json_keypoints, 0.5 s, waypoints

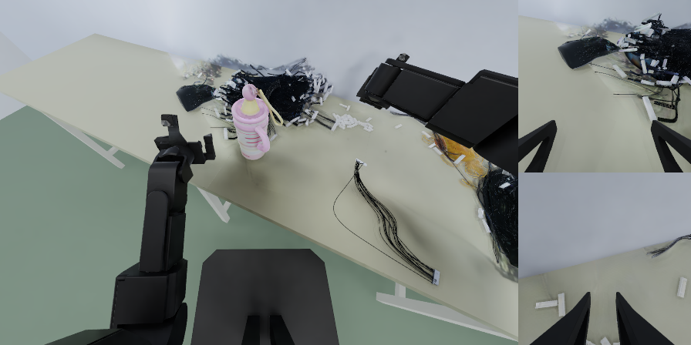R 727 -382 62, 52 -44 -74, -65 -76 -1, 26. L 559 218 62, 94 -1 -33, -1 -100 3, 99. Base. Camera 218 24 437, 50 0 -86, -1 -100 0
{"right": {"points": [665.3, -329.6, 150.7, 742.5, -364.6, 62.7, 712.4, -399.7, 62.3]}, "left": {"points": [445.8, 220.1, 101.7, 558.5, 158.8, 63.2, 559.1, 277.8, 59.8]}, "base": [0.0, 0.0, 0.000]}

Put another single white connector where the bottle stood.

{"right": {"points": [625.9, -392.3, 157.9, 694.1, -443.4, 70.1, 655.4, -471.4, 69.4]}}
